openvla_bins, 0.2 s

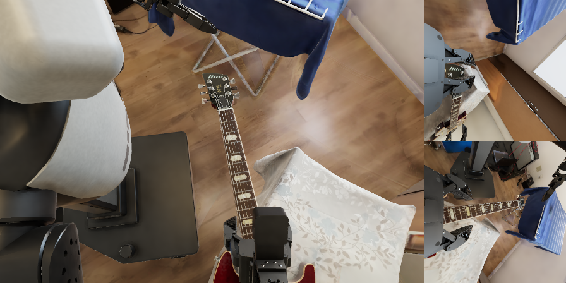R 91 167 626, 4 -27 96, 100 0 -4, 74. L 2 -320 829, 87 43 24, -1 50 -87, 27. Camera 749, 0 -31 -95

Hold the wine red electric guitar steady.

128 124 132 126 125 122 205 129 131 130 124 129 126 72
